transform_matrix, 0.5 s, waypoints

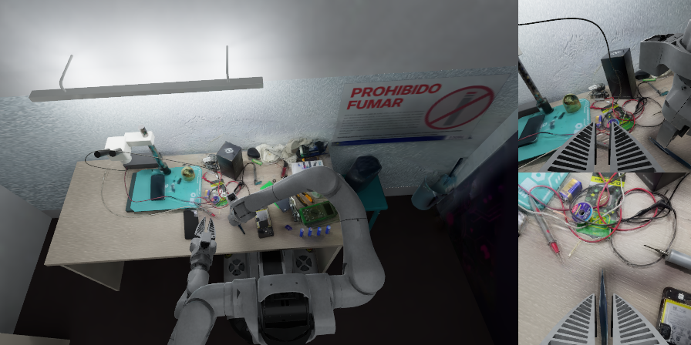R 432 156 50, 30 15 -94, 45 -89 0, 20. L 370 271 184, 93 -2 -37, -13 -95 -28, 18. Camera -146 49 1367, 53 -1 -85, -6 -100 -2
right matrix: 0.839 0.450 0.305 0.432 0.423 -0.893 0.154 0.156 0.342 0.000 -0.940 0.050; gripper: 0.020
left matrix: 0.351 -0.127 0.928 0.370 -0.303 -0.953 -0.015 0.271 0.886 -0.275 -0.373 0.184; gripper: 0.018

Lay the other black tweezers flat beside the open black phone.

right matrix: 0.885 0.287 0.367 0.523 0.263 -0.958 0.115 0.036 0.385 -0.005 -0.923 0.157; gripper: 0.021
left matrix: 0.351 -0.128 0.928 0.370 -0.303 -0.953 -0.017 0.271 0.886 -0.275 -0.373 0.184
